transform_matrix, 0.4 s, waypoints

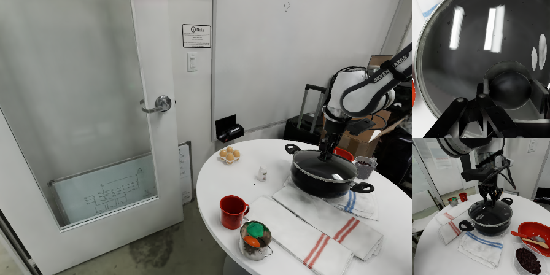R 620 -106 154, -4 2 -100, 1 100 2, 46. Camera 333 715 603, 72 -52 -46, -58 -82 0
matrix: -0.999 0.013 -0.039 0.620 0.013 1.000 0.017 -0.106 0.039 0.016 -0.999 0.154; gripper: 0.046

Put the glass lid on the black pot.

matrix: -1.000 0.006 -0.006 0.626 0.006 1.000 0.004 -0.109 0.006 0.004 -1.000 0.145; gripper: 0.006
